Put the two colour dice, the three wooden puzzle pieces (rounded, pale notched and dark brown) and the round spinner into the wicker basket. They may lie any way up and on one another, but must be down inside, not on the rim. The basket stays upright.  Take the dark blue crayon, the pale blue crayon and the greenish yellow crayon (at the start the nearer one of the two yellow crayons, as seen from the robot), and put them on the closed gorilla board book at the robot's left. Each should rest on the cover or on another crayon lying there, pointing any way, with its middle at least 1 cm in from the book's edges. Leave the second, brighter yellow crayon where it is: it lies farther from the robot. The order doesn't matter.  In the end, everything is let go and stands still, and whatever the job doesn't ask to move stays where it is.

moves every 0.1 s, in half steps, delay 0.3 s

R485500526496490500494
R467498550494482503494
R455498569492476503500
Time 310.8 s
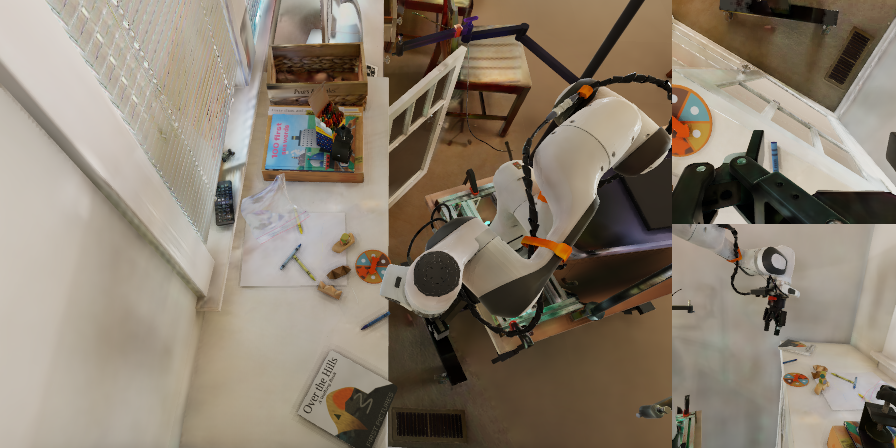C563 R552740318513598512544505411088e634665388

R449496584491470505493
R448496588489462507493
R450498590487456510486
R452500590487454512491
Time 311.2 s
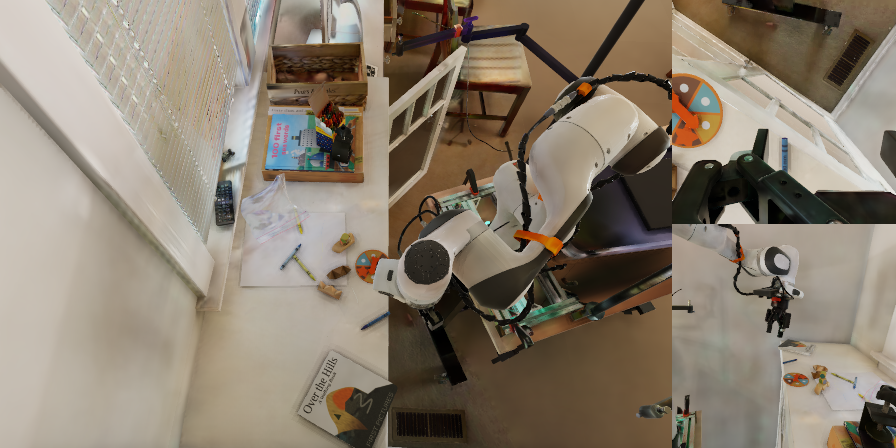C563 R549741322513598511550503413082e634665388

R454506590487452512485
R456512590487452512492
R457522585489454511489
R461528581491458511495
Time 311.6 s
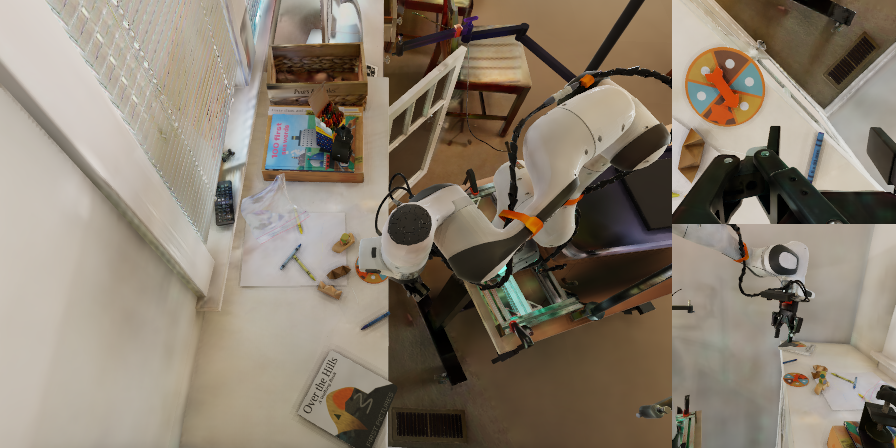C563 R540741334510599507565499424066e636665392

R474522557495470511500
R479526549497476510500
R482526540497480508500
R482526538497480508500
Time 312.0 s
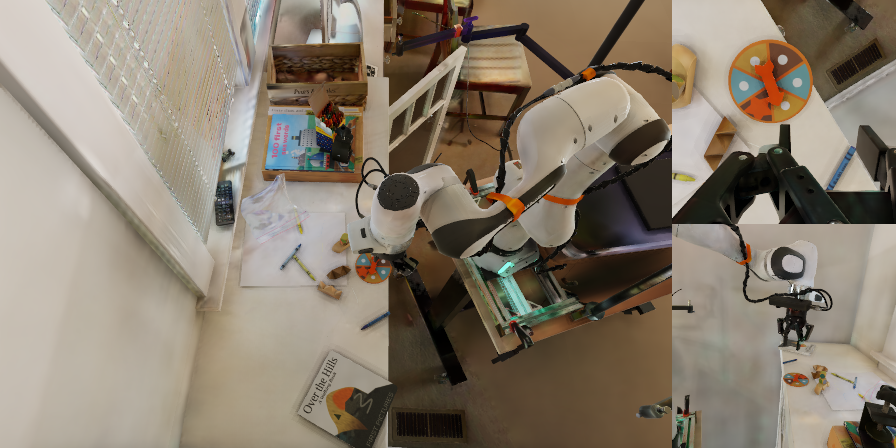C563 R533744346506600502581497441052e638665395

R484522536497484508500
R487520532499490506500
R491516525501494506500
R492514521501494506500
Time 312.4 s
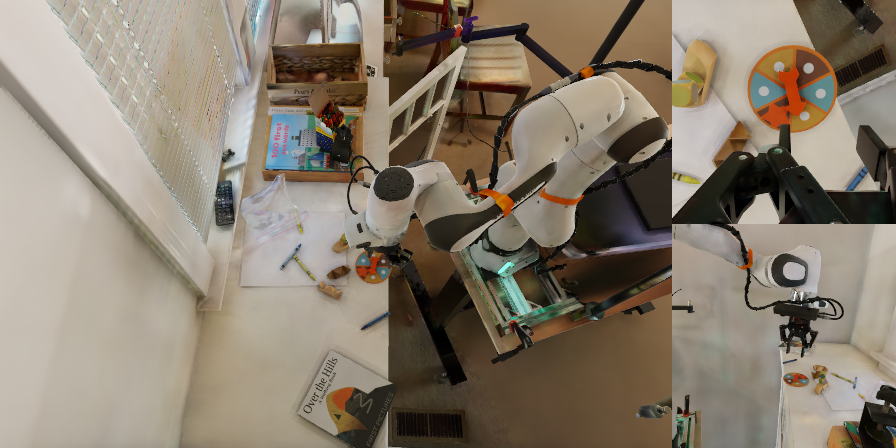C563 R529749352503600500587497450052e638665397

R492514519501496506500
R492514519500496504500
R492514521
R490514519
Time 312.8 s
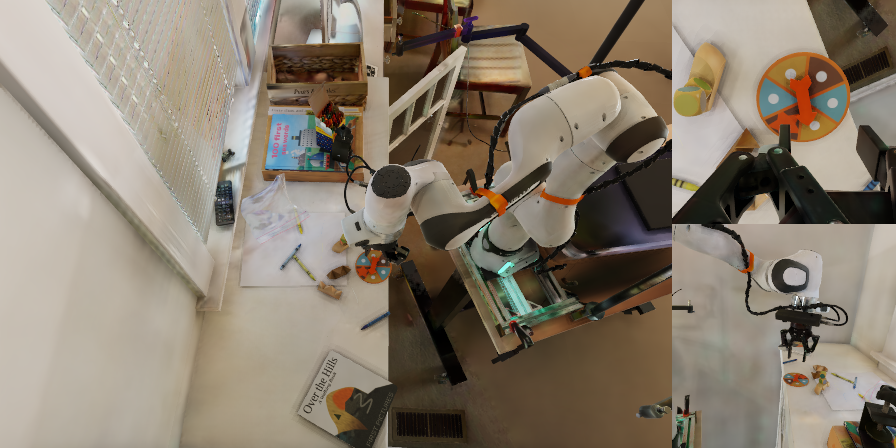C563 R528752354502600500588498453052e638665397

R490510517
R491506513
R491502511
R491500511
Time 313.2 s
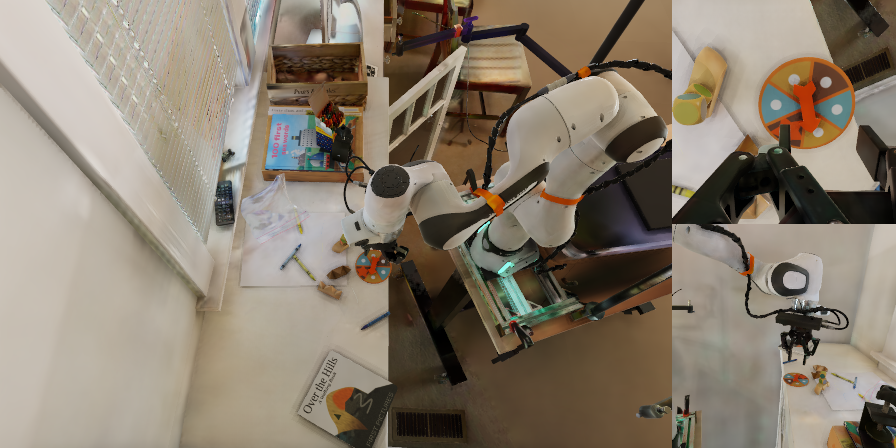C563 R528754355502600499588498453052e638665397

R491500511
R491500511
R493500509
R497500506
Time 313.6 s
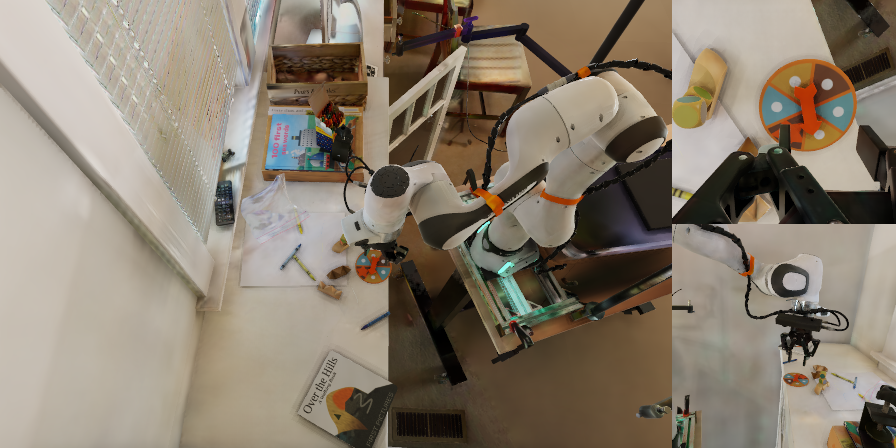C563 R528755356502600499588498453052e638665397

hold
hold
hold
hold
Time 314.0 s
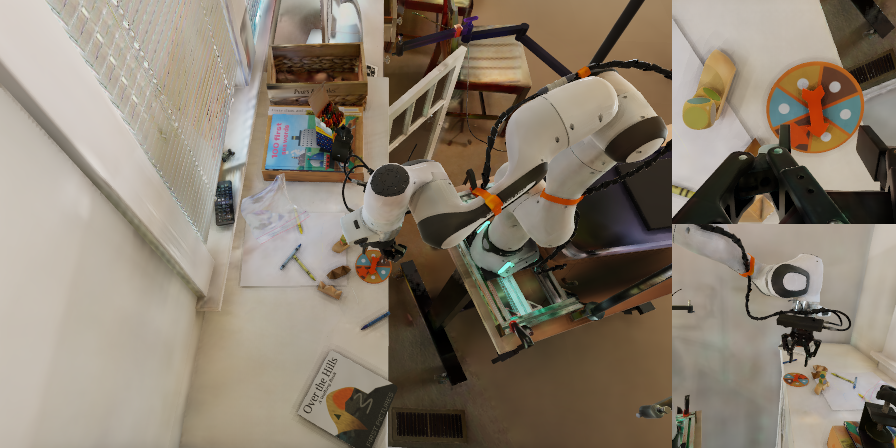C563 R527755357501600500589499454052e638665397

R502522498500490502483
R502540498500482502483
R504550496500480500486
R506550495500486498500
R502544496500492498500
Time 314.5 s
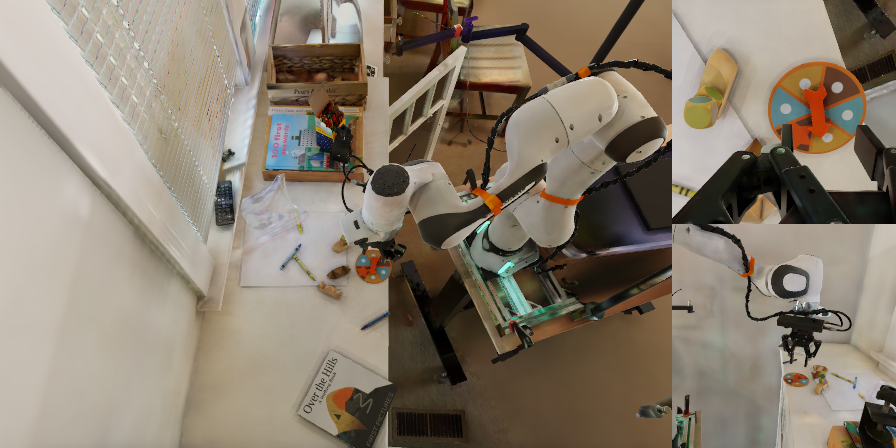C563 R526756357500600500590500456044e638665397

R499538494
R497530494
R497526494
R497518494
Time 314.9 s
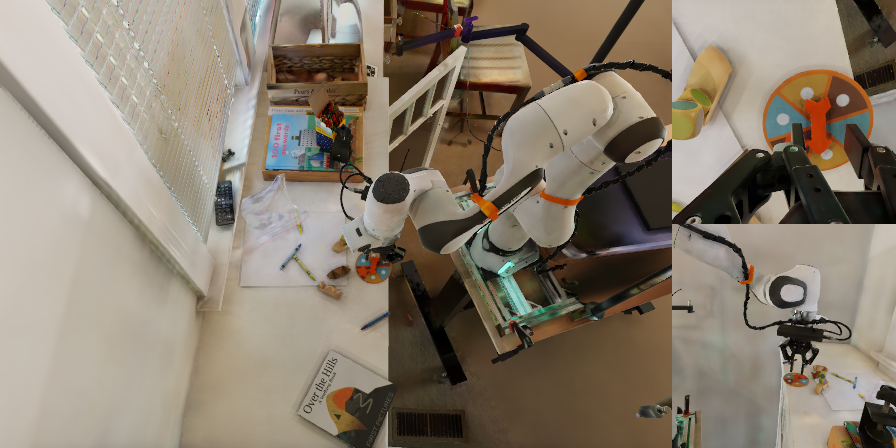C563 R527763357500600500593500463035e637665397

R497518494
R497518494
R497522494
R497518494
